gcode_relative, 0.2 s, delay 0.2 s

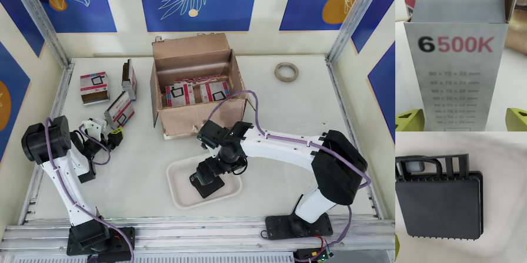R 174 -68 70, 1 17 -99, 42 -89 -15, 93. L 404 295 36, 81 -56 -17, -57 -82 3, 57. Camera -175 18 942, 51 -3 -86, -7 -100 -1

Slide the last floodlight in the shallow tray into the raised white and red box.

T1 G91 G1 X0.3 Y0.6 Z0.4 A0.2 B0.1 C-0.1 S92.8
T2 G91 G1 X0.5 Y-0.1 Z-0.2 A0.1 B0.0 C-0.2 S56.0
